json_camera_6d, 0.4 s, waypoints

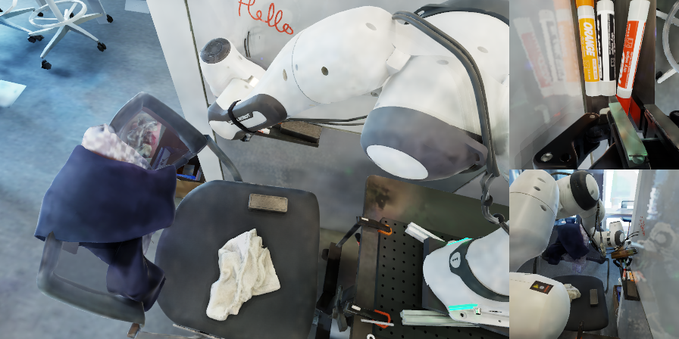R -47 -163 913, 10 25 96, -31 93 -21, 20. Camera 843, 0 -51 -86
{"arm": {"position": [-0.047, -0.163, 0.913], "rotation": [0.946, 0.273, -0.173, -0.307, 0.928, -0.212], "gripper": 0.020}}

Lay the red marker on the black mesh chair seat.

{"arm": {"position": [-0.049, -0.158, 0.917], "rotation": [0.944, 0.284, -0.166, -0.316, 0.922, -0.222], "gripper": 0.020}}
